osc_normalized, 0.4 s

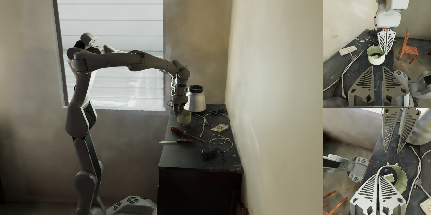R 541 98 79, -9 25 -96, 94 33 -1, 4. L 556 214 91, 17 -75 -64, -97 -22 0, 31. Camera 614 -1771 814, -9 94 -34, 100 10 0

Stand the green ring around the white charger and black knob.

[-0.004, 0.025, -0.052, 0.000, 0.000, 0.000, 1.00, 0.000, 0.000, 0.000, 0.000, 0.000, 0.000, 0.46]
